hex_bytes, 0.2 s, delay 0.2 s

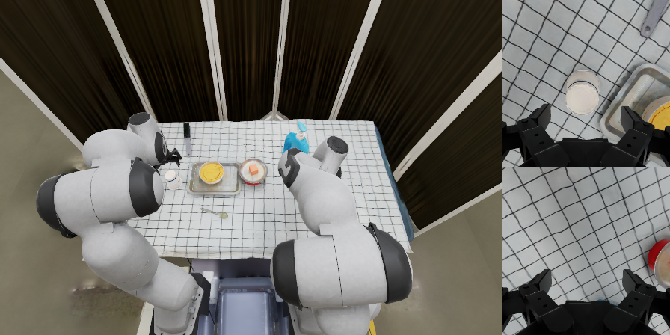R 205 951 484, -14 99 8, -88 -16 45, 85. L -368 984 592, 1 100 1, 88 -2 48, 82. Camera 1114, 0 85 52, 100 0 0

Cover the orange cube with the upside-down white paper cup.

8008008008008008000007FF7FD83B80080080007D
